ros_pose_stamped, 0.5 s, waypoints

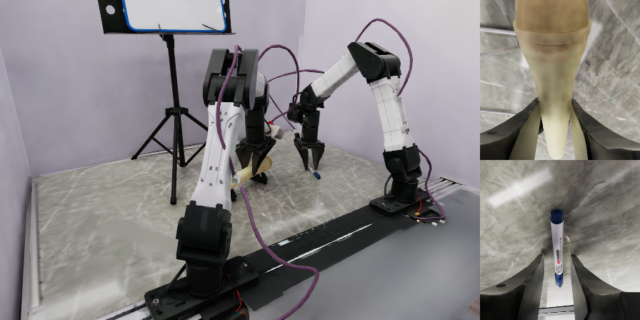R 321 -273 15, -2 0 -100, -43 -90 1, 29. L 318 -10 64, 9 -17 -98, -94 -35 -3, 34. Camera -389 486 431, 78 -50 -37, -54 -84 1
right_pose: {position: {x: 0.3211, y: -0.2728, z: 0.0149}, orientation: {x: 0.976, y: -0.219, z: -0.012, w: 0.001}}
right_gripper: {position: 0.0290}
left_pose: {position: {x: 0.3178, y: -0.0105, z: 0.0636}, orientation: {x: 0.816, y: -0.570, z: 0.088, w: 0.043}}
left_gripper: {position: 0.0341}

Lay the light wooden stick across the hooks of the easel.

right_pose: {position: {x: 0.3212, y: -0.2728, z: 0.0149}, orientation: {x: 0.976, y: -0.217, z: -0.010, w: 0.001}}
right_gripper: {position: 0.0000}
left_pose: {position: {x: 0.3206, y: -0.0120, z: 0.0571}, orientation: {x: 0.816, y: -0.569, z: 0.093, w: 0.038}}
left_gripper: {position: 0.0535}
